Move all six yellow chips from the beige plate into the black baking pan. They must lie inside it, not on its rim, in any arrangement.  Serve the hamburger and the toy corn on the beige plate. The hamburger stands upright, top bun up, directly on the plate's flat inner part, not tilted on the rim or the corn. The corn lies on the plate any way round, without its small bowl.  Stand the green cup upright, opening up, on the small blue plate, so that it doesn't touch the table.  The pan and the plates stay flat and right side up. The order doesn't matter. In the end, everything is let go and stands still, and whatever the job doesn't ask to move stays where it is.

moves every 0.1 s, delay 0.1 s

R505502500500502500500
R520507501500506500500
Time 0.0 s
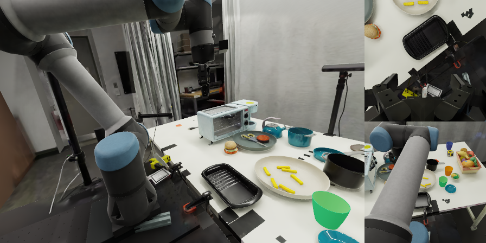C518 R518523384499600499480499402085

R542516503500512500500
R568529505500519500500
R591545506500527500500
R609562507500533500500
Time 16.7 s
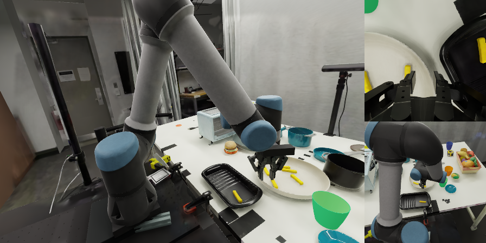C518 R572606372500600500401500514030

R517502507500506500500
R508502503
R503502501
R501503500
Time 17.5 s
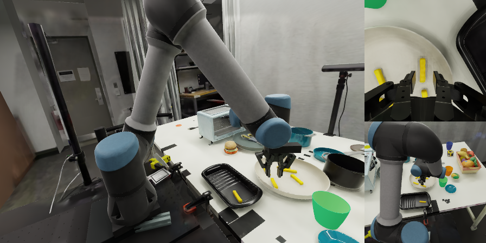C518 R576607374500600500402500519030

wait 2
R501506500
R502511501
R504517501
R505518501
R504520501
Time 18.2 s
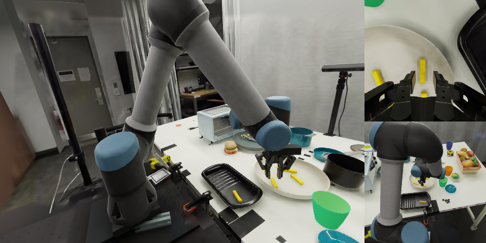C518 R576610374500600500402500519030

R504521500
R503517500
R502513500
R502509500
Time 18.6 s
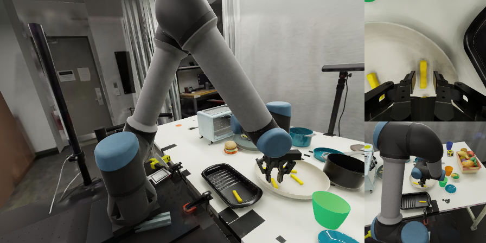C518 R577615374500600500402500519030

R502505500
R501503500
R501501500500501500470
R501501500500501500470
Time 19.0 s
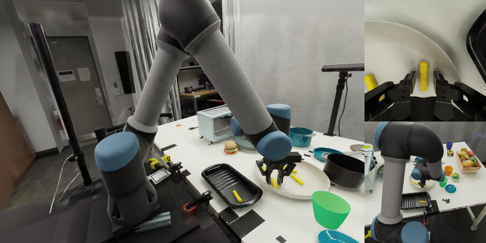C518 R577616374500600500402500519030

R501500500500501500470
hold
R501494500500500500482
R501488500500500500490
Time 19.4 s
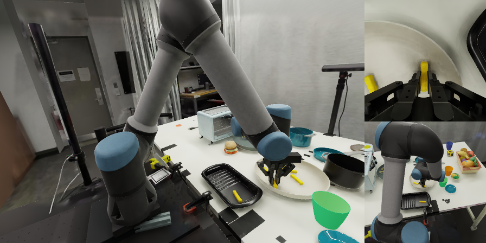C518 R577616374500600500402500520010

R500486500500500500490
R497482499500500500490
R495480499
R492478498
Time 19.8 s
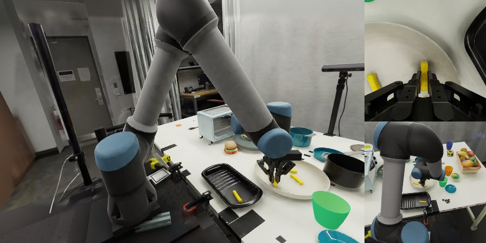C518 R577613374500600500402500520010

R489477498
R488477497
R489482497
R492487497
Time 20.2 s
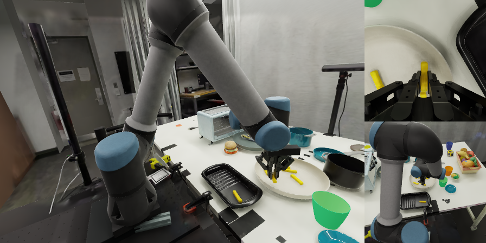C518 R575608374500600500402500520010

R494492498
R496495498
R497497498
R498498498
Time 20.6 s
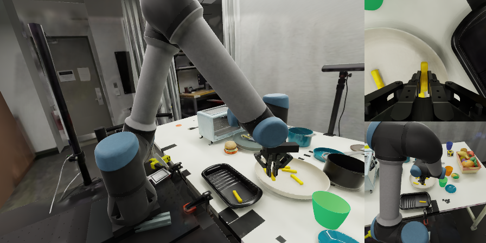C518 R574606374500600500402500520010

R498499498
R499499499
hold
hold
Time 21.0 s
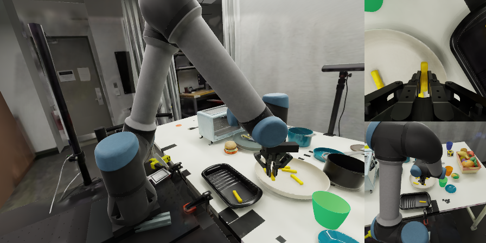C518 R574606373500600500402500520010

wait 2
R485501496
R451501487
R417502481
R408502481500501500490
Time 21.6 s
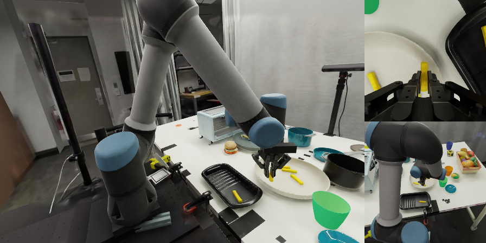C518 R567606372499600500402499519010

R425502485
R450501491
R473501495
R487500498
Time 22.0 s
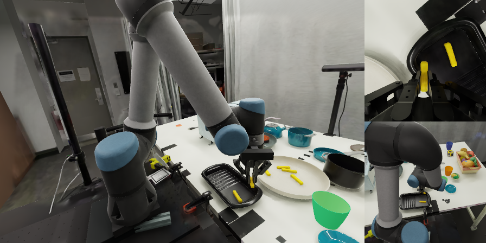C518 R550606368499600500402499520010

R495500499
R498500500
hold
hold
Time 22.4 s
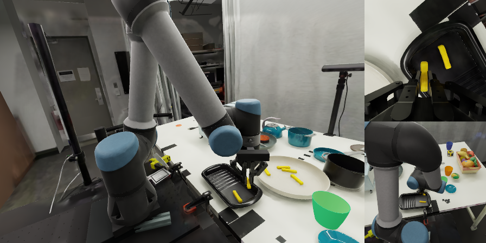C518 R548606367499600500402499520010

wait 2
R498505499
R495511499
R493516498
R490520498
R490520498
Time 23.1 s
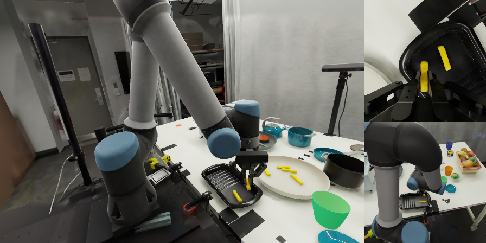C518 R547609367500600500402500520010

R492521499
R494522499
R496521499
R497516499
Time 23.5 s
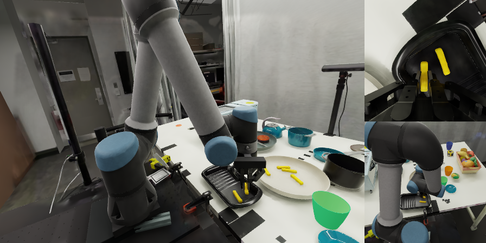C518 R546613367500600500402500520010

R498511500
R498507500500500500520
R498505500500500500520
R499498500500500500520
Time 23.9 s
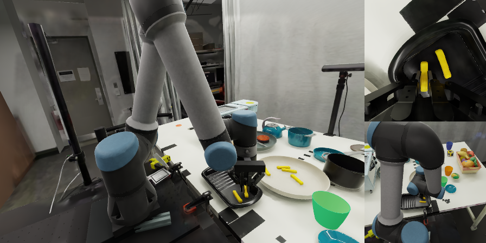C518 R546616367500600500402500520010

R499491500500500500520
R499489500501500500513
R501485502
R504483503
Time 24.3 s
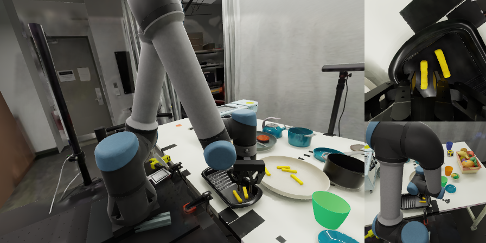C518 R546614367500600500402500520030

R506481505
R509479506
R509480507
R508485506
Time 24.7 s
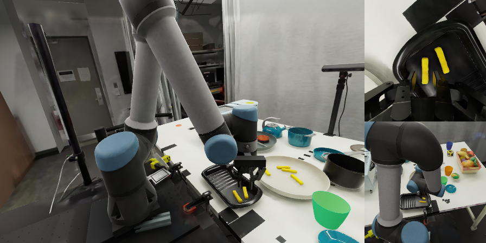C518 R547610368500600500402500520030

R506490504
R504494503
R503496502
R502497502
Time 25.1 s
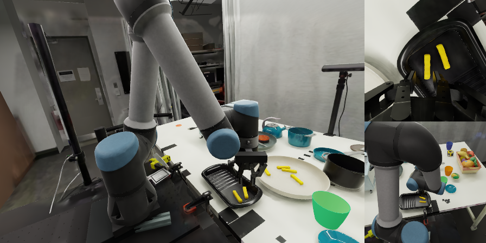C518 R547608368500600500402500520030

R502497502
R502498502
R501499502
R501499501
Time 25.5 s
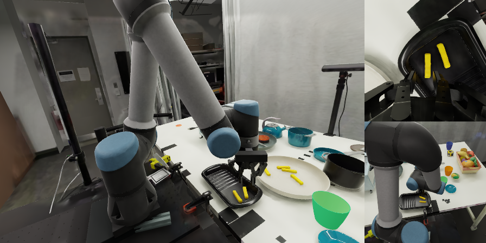C518 R548607369500600500402500520030

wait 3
R507500503
R526500513499498501500
R551500528499496501500
R573500545499494501500
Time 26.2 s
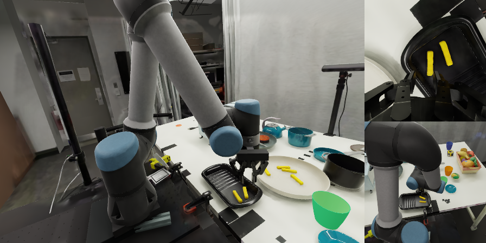C518 R552607371500600500402500520030

R586501559500493500500
R585501566500493500500
R569502559500494500500
R546503543500496501500
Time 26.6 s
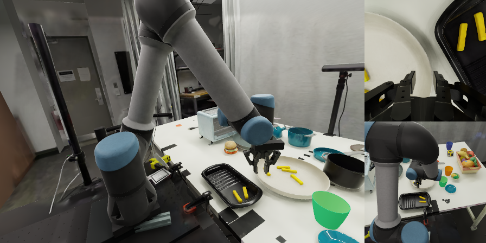C518 R572606384500600500401500514030

R527503527
R513503514
R505503506
R502503503
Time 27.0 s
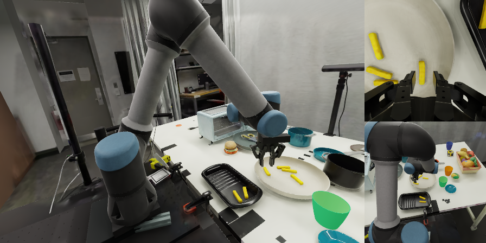C518 R578606391500600500401500512030

R500503501
R499503500
R499502500
hold
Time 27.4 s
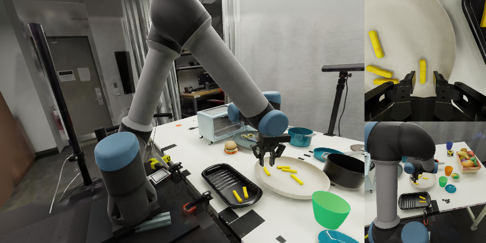C518 R578607391499600500401499512030

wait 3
R501505501
R503511502
R504516504
R505518504
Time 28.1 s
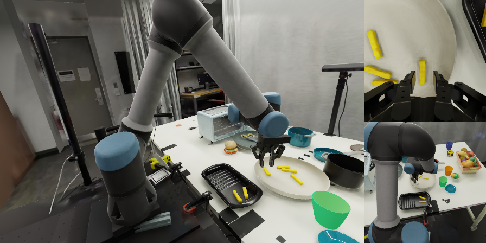C518 R578609392499600500401499512030

R504519504
R503520502
R503517502
R502513501
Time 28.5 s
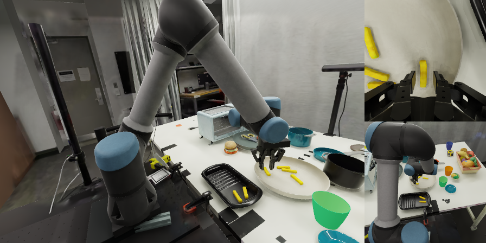C518 R579613392499600500401499512030

R502509501
R502505500
R502503500
R501501500500500499470
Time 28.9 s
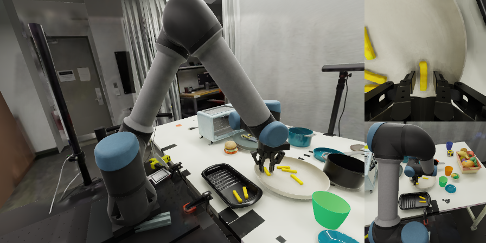C518 R579616393499600500401499512030

R501501500500500499470
R501500500500500499470
hold
R500495500500500500482
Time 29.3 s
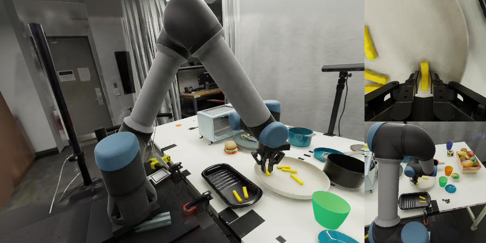C518 R580616393500600500401500512010

R499489500500500500490
R499487500500500500490
R496483499500500500490
R494480498
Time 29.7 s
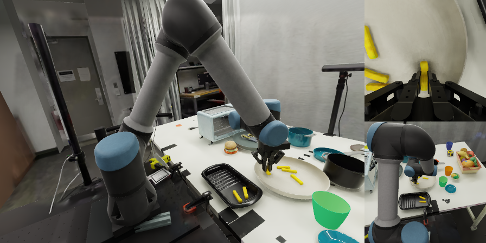C518 R580614393500600500401500512010

R491478497
R490477496
R489477495
R491482496
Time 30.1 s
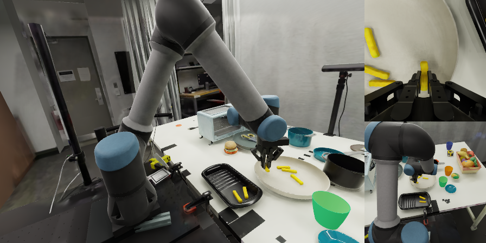C518 R577609392500600500401500512010

R494487496
R496491497
R498494498
R499496498
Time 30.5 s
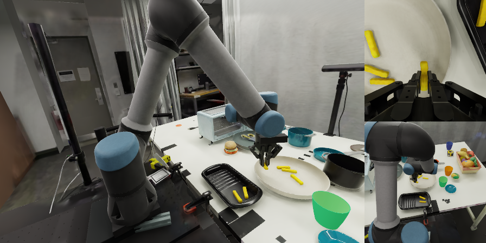C518 R576607392500600500401500512010

R499497498
R500498498
R500499498
hold
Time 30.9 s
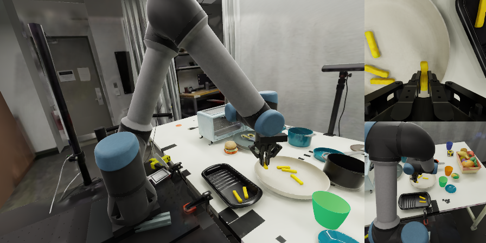C518 R576606391500600500401500512010

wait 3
R491500497500499500490
R468500487500496500490
R438500475500493500490
R410501466500490500490
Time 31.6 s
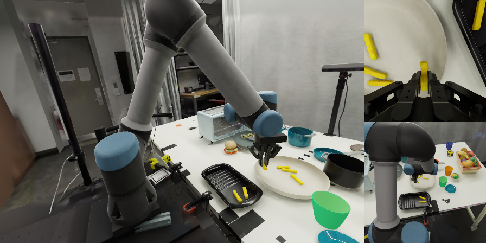C518 R572606389500600500401500510010

R397501464500489500490
R407502470500490500490
R433501480500493500490
R458501489500496500490
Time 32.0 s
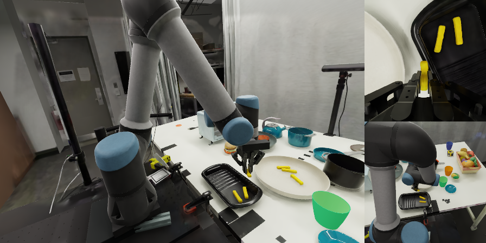C518 R551606381500600500400500503010

R478501494
R490500498
R496500499
hold
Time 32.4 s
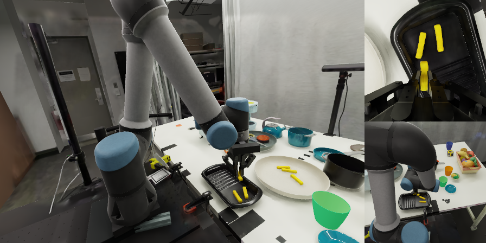C518 R544606379499600500400499500010

hold
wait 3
R498505499
R495511498
R493516497
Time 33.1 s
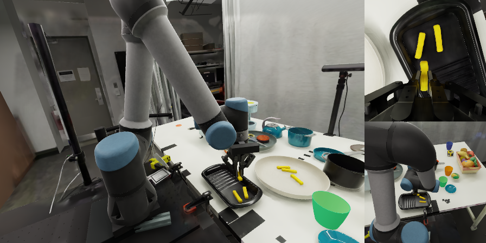C518 R543607379500600500400500500010

R490520497
R490520497
R492521497
R494521498
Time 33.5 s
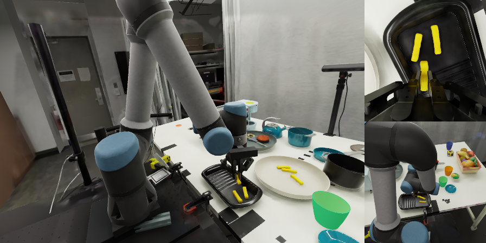C518 R541611378500600500400500500010

R496521499
R497516499
R498511500
R498507500500500500520
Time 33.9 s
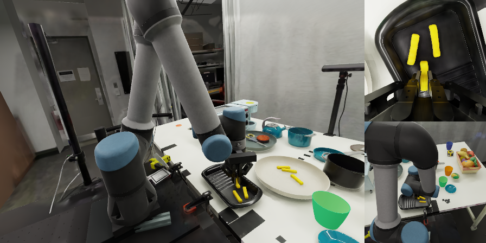C518 R541615378500600500400500500010

R499505500500500500520
R499498500500500500520
R499491500500500501520
R499489500500500501513
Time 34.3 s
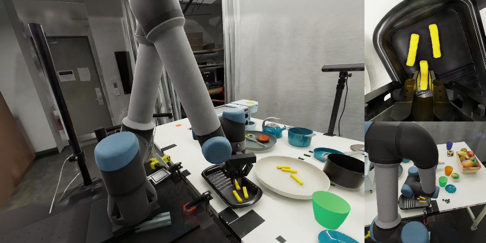C518 R541615378500600500400500500030

R502485500
R506483500
R510480499
R512479499
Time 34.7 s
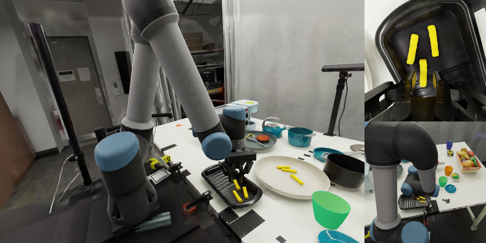C518 R541612378499600500400499500030

R511481499
R509485500
R506490500
R505494500
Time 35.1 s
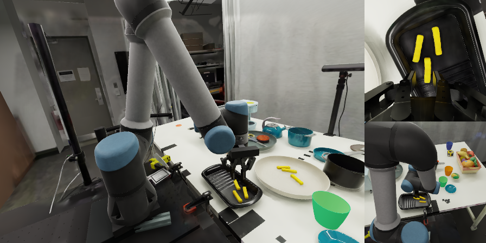C518 R543608378499600500400499500030

R503496500
R503497500
R502498500
R502498500
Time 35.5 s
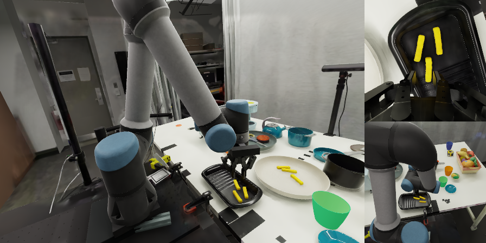C518 R543608378499600500400499500030

R502499500
hold
hold
hold
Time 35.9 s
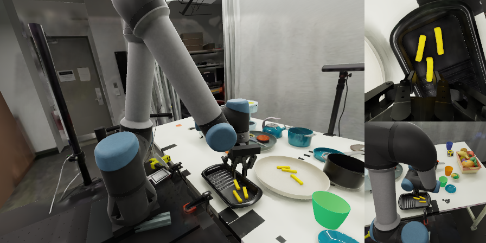C518 R544607378500600500400500500030

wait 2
R506500500
R524500499500498500500
R549499498
R577499496500496500500
R601499495500495500500
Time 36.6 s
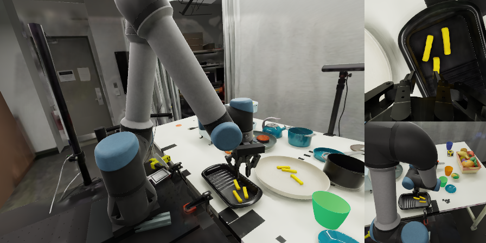C518 R551607378500600500400500499030

R616500493500495500500
R622501493500494500500
R616502492500495500500
R602503493500495500500
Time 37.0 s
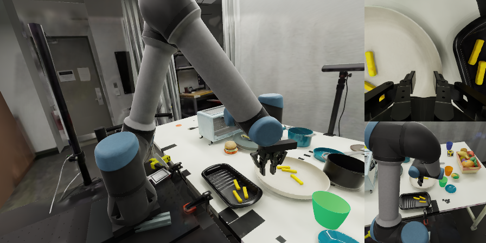C518 R579606377500600500400500494030

R577503494500496501500
R550503496
R529503497
R514502498
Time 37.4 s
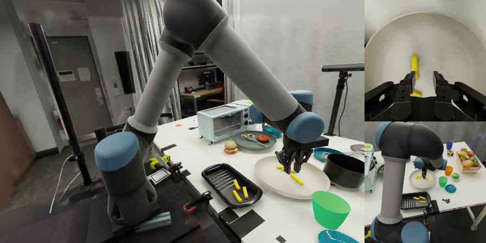C518 R597606376500600500400500491030

R506502499
R502502499
R501502500
R500502500
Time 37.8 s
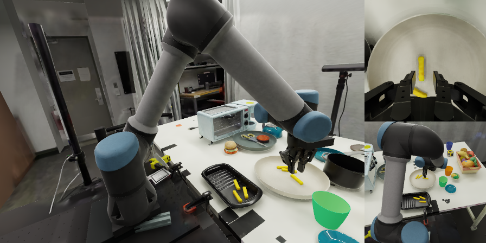C518 R599607376500600500400500491030

hold
hold
hold
hold
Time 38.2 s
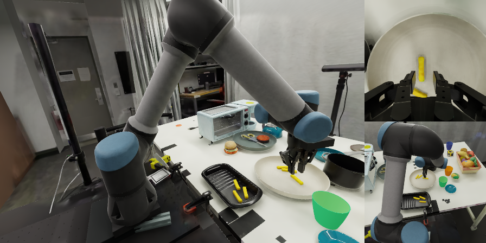C518 R599607376499600500400499491030

hold
R501506500
R503511500
R505517500500499499500
R506518500
R506520500
R504520500
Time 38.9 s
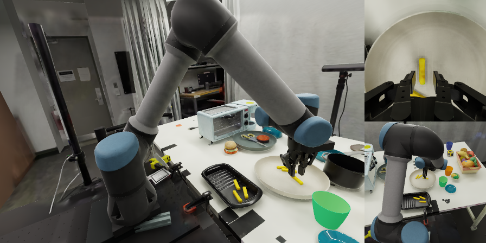C518 R600611376500600500400500490030

R503517500
R502513500
R502509500
R501505500
